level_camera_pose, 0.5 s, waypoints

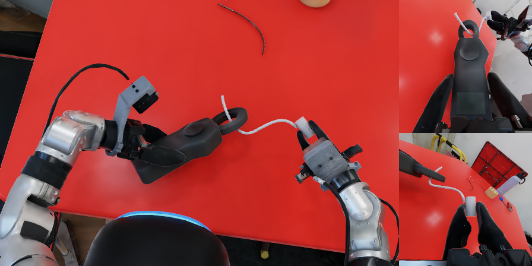R 246 759 335, -37 26 89, 75 -48 45, 18. L 4 791 312, 88 47 2, 33 -59 -74, 67. Camera 1590, 7 92 40, 100 -7 0
R562690334463526589575452545018 L501698328588547502533441426067

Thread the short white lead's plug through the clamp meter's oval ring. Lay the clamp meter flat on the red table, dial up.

R557700335469551580587481546000 L504700324571564530556475421027
